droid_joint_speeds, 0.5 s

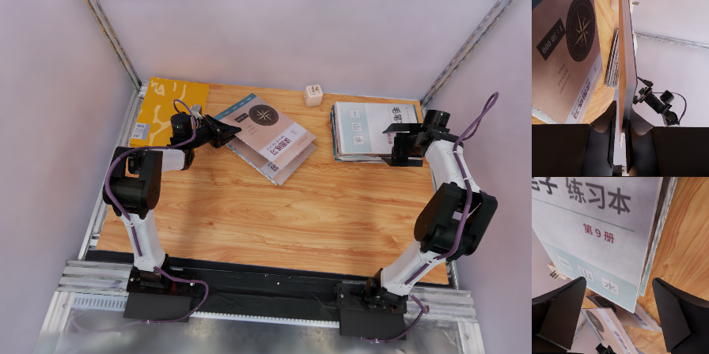R joints -14 111 85 -34 -9 75, 470 -365 115, 51 2 -86, -86 -6 -51, 80. L joints -3 119 61 39 43 -80, 482 138 116, 65 -71 -25, 22 -14 97, 5. Camera -42 17 921, 41 1 -91, 7 -100 2

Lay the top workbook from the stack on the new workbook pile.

[0.00, 0.00, 0.01, 0.00, -0.01, 0.00, 0.05, 0.00, 0.01, 0.01, 0.00, 0.00, 0.00, 1.00]
